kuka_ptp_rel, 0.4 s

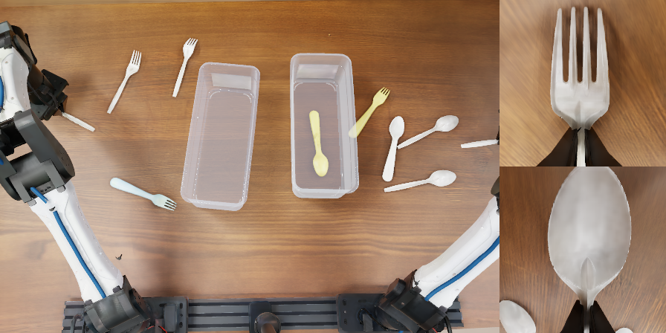R joints -38 132 112 -71 0 43, 345 -525 64, -2 3 -100, -99 -12 2, 5. L joints 23 150 132 -72 -1 -36, 455 460 13, 0 1 -100, 88 -47 -1, 7. Camera 22 28 908, 31 -1 -95, -2 -100 0

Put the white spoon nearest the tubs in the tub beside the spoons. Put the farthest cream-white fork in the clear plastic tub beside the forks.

R: PTP_REL {A1 13.55, A2 -10.03, A3 -5.56, A4 -6.78, A5 0.15, A6 -7.63}
R: GRIP(0.0)
L: PTP_REL {A1 -1.92, A2 -12.75, A3 -1.37, A4 -4.71, A5 -0.03, A6 1.79}
L: GRIP(0.0)
